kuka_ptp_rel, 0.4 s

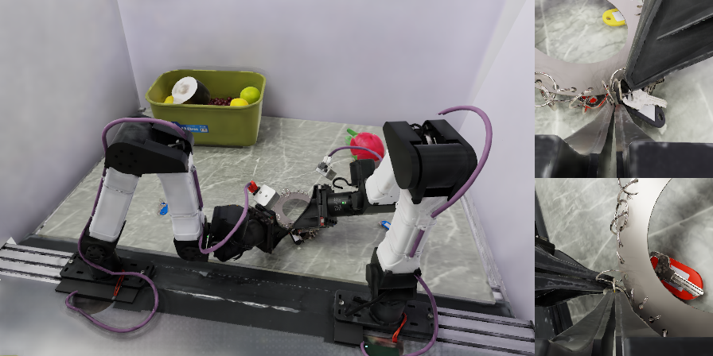R joints 14 86 20 20 -60 5, 194 -106 49, 12 92 -38, 64 -37 -68, 1. L joints -80 117 29 75 -41 -17, 172 -73 40, 77 -61 -17, -59 -79 14, 3. Camera -452 -143 705, 77 14 -62, 17 -98 0

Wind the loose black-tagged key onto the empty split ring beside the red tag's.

R: PTP_REL {A1 0.00, A2 -0.05, A3 0.12, A4 -0.48, A5 0.16, A6 -0.30}
R: GRIP(0.0)
L: PTP_REL {A1 0.18, A2 0.15, A3 -0.12, A4 0.41, A5 0.42, A6 0.03}
L: GRIP(0.6)
